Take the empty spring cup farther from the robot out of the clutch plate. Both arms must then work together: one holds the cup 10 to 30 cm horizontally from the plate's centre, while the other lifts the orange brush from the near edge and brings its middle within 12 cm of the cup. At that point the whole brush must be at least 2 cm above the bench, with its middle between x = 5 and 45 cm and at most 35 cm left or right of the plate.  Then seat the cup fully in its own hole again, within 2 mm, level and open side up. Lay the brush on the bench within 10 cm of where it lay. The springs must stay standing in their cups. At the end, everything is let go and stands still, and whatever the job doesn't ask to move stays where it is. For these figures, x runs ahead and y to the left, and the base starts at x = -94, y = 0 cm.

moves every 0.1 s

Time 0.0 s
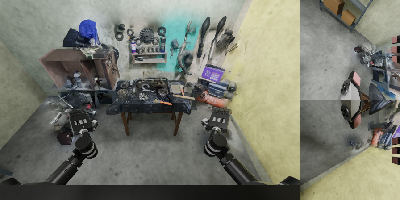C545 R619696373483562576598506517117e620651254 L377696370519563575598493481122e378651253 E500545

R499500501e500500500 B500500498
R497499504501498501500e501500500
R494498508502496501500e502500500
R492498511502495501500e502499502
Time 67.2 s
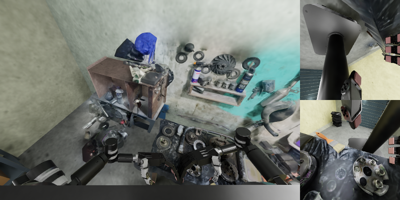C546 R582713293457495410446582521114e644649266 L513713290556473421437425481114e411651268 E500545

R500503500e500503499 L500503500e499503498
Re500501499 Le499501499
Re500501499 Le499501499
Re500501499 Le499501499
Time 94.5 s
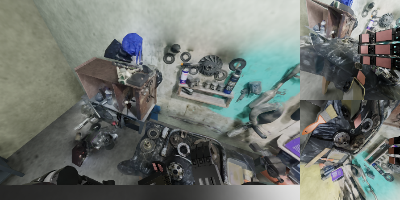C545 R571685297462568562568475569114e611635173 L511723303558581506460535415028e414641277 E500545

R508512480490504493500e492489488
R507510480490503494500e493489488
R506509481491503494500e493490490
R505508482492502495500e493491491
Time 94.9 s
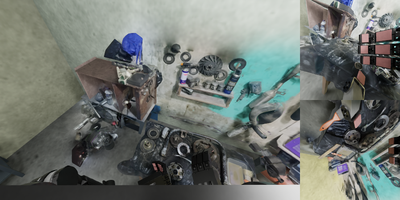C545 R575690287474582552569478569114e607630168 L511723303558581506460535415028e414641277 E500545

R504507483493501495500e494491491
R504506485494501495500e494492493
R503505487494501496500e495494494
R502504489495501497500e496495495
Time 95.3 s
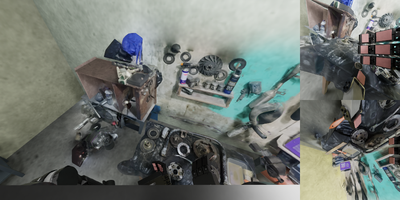C545 R577693281481588544568479570114e605627165 L511723303558581506460535415028e414641277 E500545

R500503491496500498500e497495496
R500502493497500498500e498496497
R501501495e498498498
R500501498499500500500e499498498
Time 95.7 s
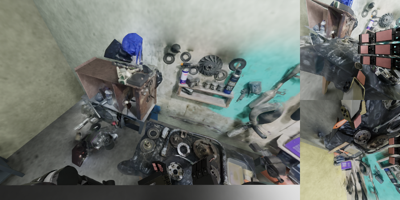C545 R577693278484590540567480571114e604625164 L511723303558581506460535415028e414641277 E500545

Re499500500
hold
hold
hold
hold
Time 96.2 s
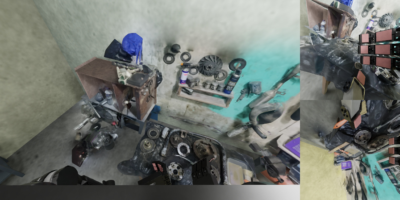C545 R577694278484590540567480571114e604625164 L511723303558581506460535415028e414641277 E500545

R499506499500500500460 L501497501498500497500
R499512499500500500460 L501493502496499494500
R498514500500500500479 L500491503496498494500
R498513500500500500475 L500492503497499494500
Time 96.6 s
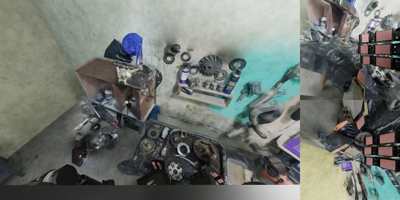C545 R577698278484590540568481571048e604627165 L512720303564577503464533413027e413641277 E500545

R498512499 L499493503497499494500
R499513499 L499492502496499494500
R499514500 L500492502495499494500
R498513500 L500493503496499494500
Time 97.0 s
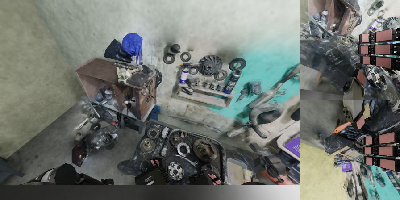C545 R576704277484590540568481571050e604630168 L512716305572569498469531410027e411641279 E500545

R498512500 L500492503497499494500
R498513500 L500492503496499494500
R498514499 L500492503495499493500
R498512499 L499493503496499494500
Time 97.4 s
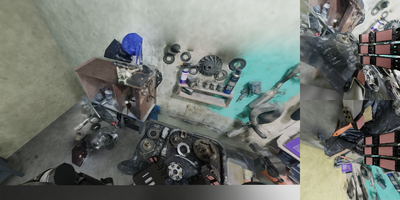C545 R575709277484590540568481571050e604632170 L512713306578562495472528408027e410641279 E500545

R499512500 L499493502497499494500
R499514500 L500492502496499494500
R498513500 L500493502496499494500
R498512500 L500493503496498494500e495504496
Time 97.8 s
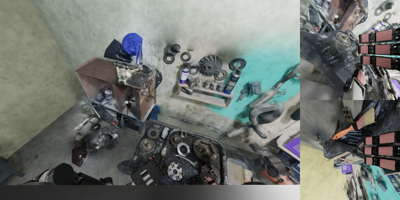C545 R575715277484590540568481571050e603635173 L512709307585553493477524406028e409642279 E500545

R499507500 L499497502498499497500
R499504500 L499495502498499496500
R500505500 L500492502496499494500
R500505500 L500493502496499494500
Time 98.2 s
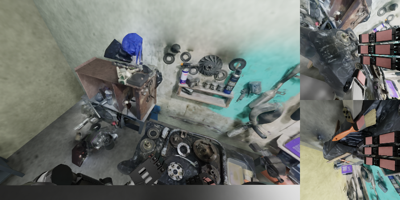C545 R574717277484590540568481571050e603636175 L512706307588546492480521404028e407642278 E500545

R500505500 L500493502496499494500
R500505500 L499494502497499495500
R500504500 L499495503497499496500
R500503500 L500495502497499496500
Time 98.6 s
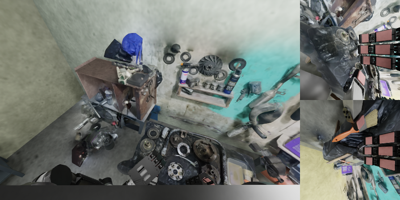C545 R575719277484590540568481571050e603637175 L512703308592538491483517403028e407643278 E500545

R499503501 L500495502498499496500
R499503501 L500497501498499496500
R500503500 L500497501498499497500
R500503500 L500497501498500498500
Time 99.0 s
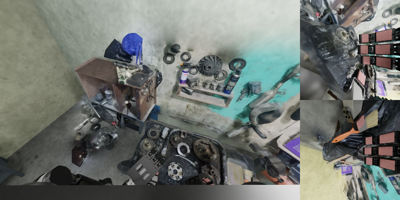C545 R574720277484590540568481571050e603637176 L512701309594533490485515402028e407643277 E500545

R500502500 L499497501498500498500
R500502500 L499498501499499498500
R500502500 L500498501499499498500
R500502500 L501498500499500498500
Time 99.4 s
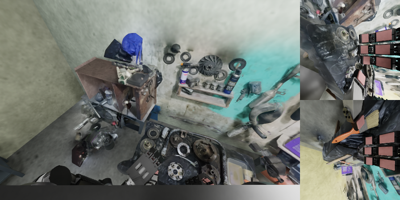C545 R574721277484590540568481571050e603638177 L512700309595530490486513402028e406643277 E500545

L500498501499500498500
R500502500 L500498501499500498500
R500502500 L500498501499500498500
R499502501 L499499501499499498500
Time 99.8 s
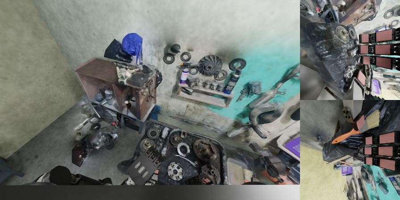C545 R575722277484590540568481571050e603638177 L512699310596527490486512402028e406643277 E500545

L500499500
R500501500 L500498500499500499500
R500502500 L500498501498500498500
L500498501
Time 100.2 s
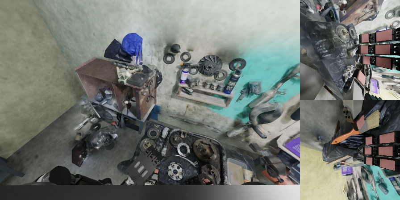C545 R574722277484590540568481571050e603638177 L512698310596524490487511401028e406643277 E500545

R500502500 L500498501499500498500
hold
hold
hold
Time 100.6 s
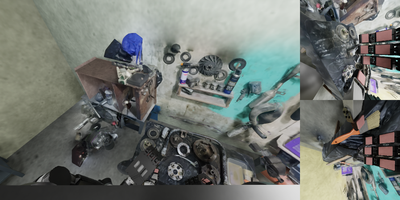C545 R574723277484590540568481571050e603638178 L512698310597523490487510401028e406643277 E500545

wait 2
R500503500
R501505501
R501505501
R500505501
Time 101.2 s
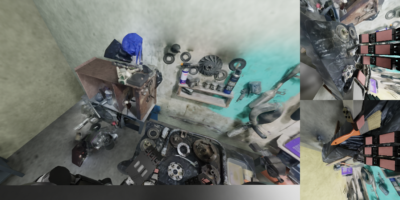C545 R575724277484590540568481571050e602639178 L512698310597523490487510401028e406643277 E500545

R500505501
R501504500
R501503500
R500502501
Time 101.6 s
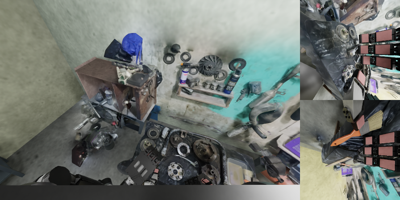C545 R575726277484590540568481571050e602640179 L512698310597523490487510401028e406643277 E500545

R500503500
R500503500
R500503500
R500503500
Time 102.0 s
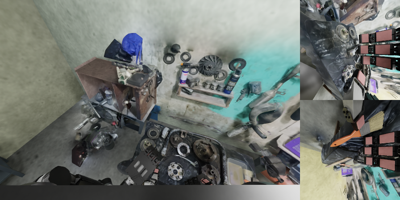C545 R575727277484590540568481571050e602640180 L512698310597523490487510401028e406643277 E500545

R500502500
R500502500
R500503500
R500503500
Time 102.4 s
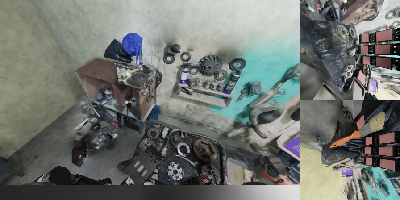C545 R575728277484590540568481571050e602641181 L512698310597523490487510401028e406643277 E500545

R500502500
R500502500
R500503500
R500503500
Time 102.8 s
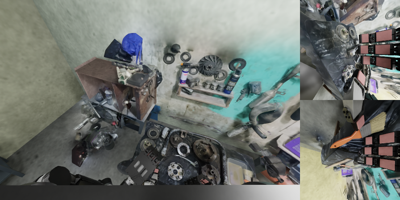C545 R575729277484590540568481571050e602641181 L512698310597523490487510401028e406643277 E500545

hold
hold
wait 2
R500501500500500499492
R500501500500500499492
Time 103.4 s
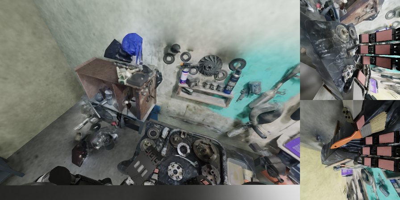C545 R575729277485590540567480571042e602641181 L512698310597523490487510401028e406643277 E500545

R500501500500500500489
R500500500500500500492
hold
hold
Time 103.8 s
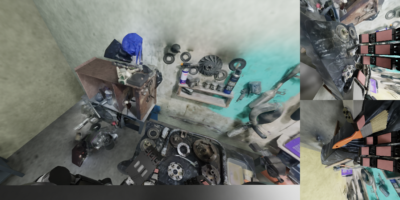C545 R575729277484590540567480571034e602641181 L512698310597523490487510401028e406643277 E500545

hold
hold
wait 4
R500497500
R500493500
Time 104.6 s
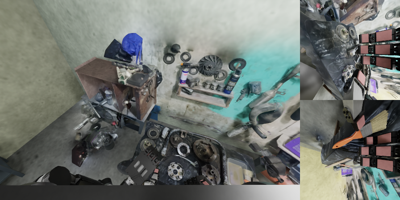C545 R575728277485590540567480571034e602641181 L512698310597523490487510401028e406643277 E500545

R500490500
R500488500
R500487500
R500489500
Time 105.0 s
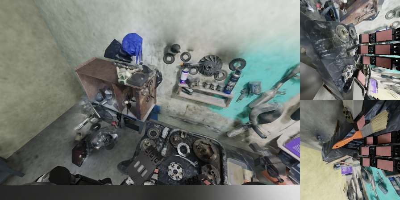C545 R574722277485590540567480571034e602639178 L512698310597523490487510401028e406643277 E500545

R500495499
hold
hold
hold
R496498503501498502500
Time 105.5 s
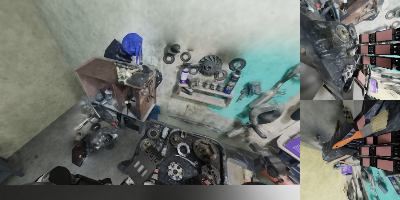C545 R574721277484590540567480571034e603638177 L512698310597523490487510401028e406643277 E500545

R491495505501496504500
R490493506502495505500
R491493506502495505500
R493495505501496503500
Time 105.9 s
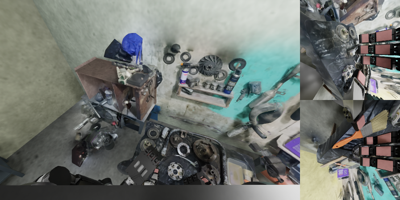C545 R570718280474588541563483576034e608639177 L512698310597523490487510401028e406643277 E500545

R492495505502497504500
R491494506502496505500
R491493506502495505500
R490493506502495505500
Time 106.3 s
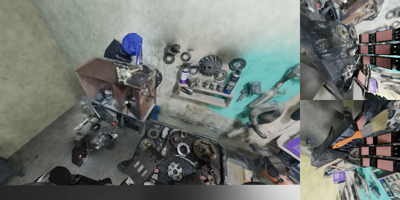C545 R566715282465584541560486579034e613640178 L512698310597523490487510401028e406643277 E500545

R492495505502496503500
R493495505502497503500
R491494506502496505500
R490494506502495505500
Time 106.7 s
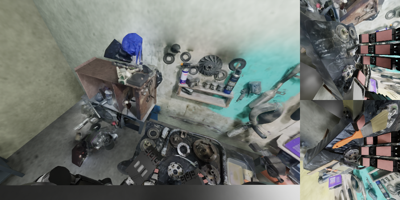C545 R562713284458581541556487582034e617641180 L512698310597523490487510401028e406643277 E500545

R490494506502495504500
R492495505502497504500
R493495505502497504500
R491494506502495504500
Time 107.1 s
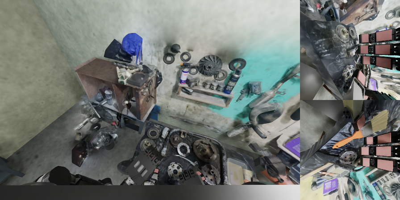C545 R558710287449576541551489585034e622643183 L512698310597523490487510401028e406643277 E500545

R490494506502495504500
R490494506502496505500
R492495505502496504500
R493495506502496503500
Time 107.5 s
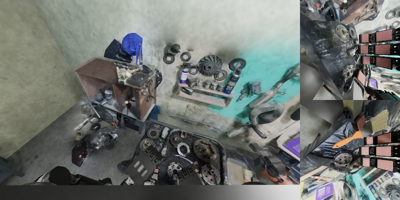C545 R554708289442572539547490588034e626644186 L512698310597523490487510401028e406643277 E500545

R491494506502496504500
R490493506502495505500
R490494507502495505500
R493495506502497503500
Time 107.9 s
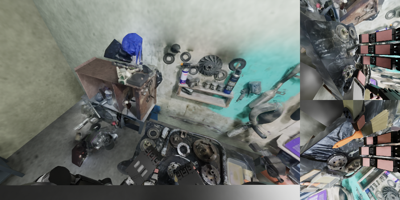C545 R549705292434565537541491591034e630646191 L512698310597523490487510401028e406643277 E500545

R493495505502497503500
R490494506502495505500
R490494507502495505500
R491494506502496504500
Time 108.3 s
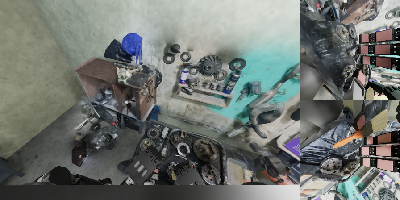C545 R546703294428560534536491593034e633648196 L512698310597523490487510401028e406643277 E500545

R492495505502496504500
R492495505502496504500
R492495506502496504500
R492495506502497504500
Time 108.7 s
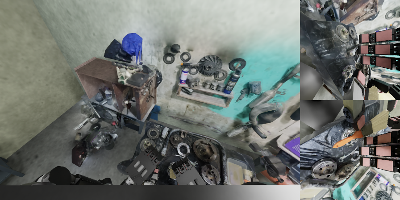C545 R541700296421553531531491595034e636650201 L512698310597523490487510401028e406643277 E500545

R493495505502497503500
R493496504501497503500
R494497504501497502500
R497498503
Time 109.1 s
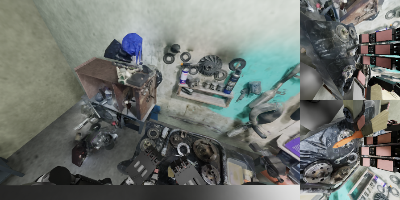C545 R539698298418550528527490596034e637651205 L512698310597523490487510401028e406643277 E500545

R496499502501498502500
R494500502501498503500
R495500502501498502500
R495500502501498502500
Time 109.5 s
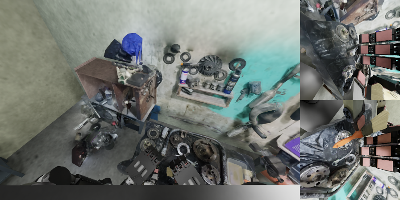C545 R536698299415546527525490596034e637652208 L512698310597523490487510401028e406643277 E500545

R496500502
R496500501501499501500e496501499
R497500501
R498500502501499501500
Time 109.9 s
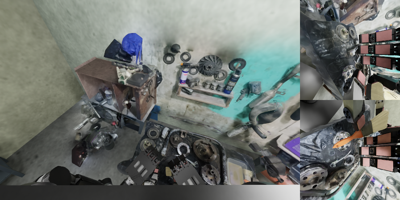C545 R535697299414545526524489597034e636652208 L512698310597523490487510401028e406643277 E500545

R497500501
R497500501500499501500
R497500501
R498500501501499501500
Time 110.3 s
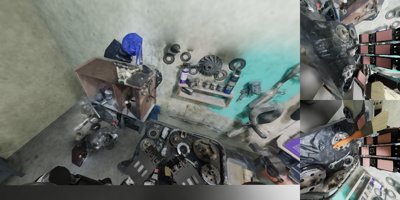C545 R534697300413543525522489597034e636653210 L512698310597523490487510401028e406643277 E500545

R497500501
R498501501500499501500e496500497
R498500500e497500496
R499500501501499500500
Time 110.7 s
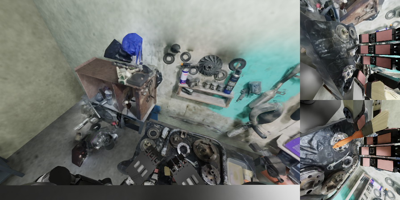C545 R533697300412541524521489597034e635653210 L512698310597523490487510401028e406643277 E500545

R497500501
R498501501500499501500
R498500500
R498500501
